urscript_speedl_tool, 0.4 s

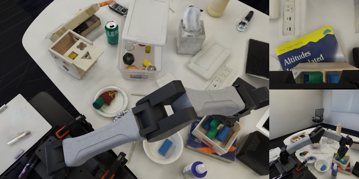R 325 733 249, 26 92 30, 74 0 -67, 26. Camera 836, 1 89 46, 100 -1 0

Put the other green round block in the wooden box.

speedl(in_tool([-0.001, -0.001, 0.000, 0.01, 0.00, 0.00]), a=5)
rq_move(207)
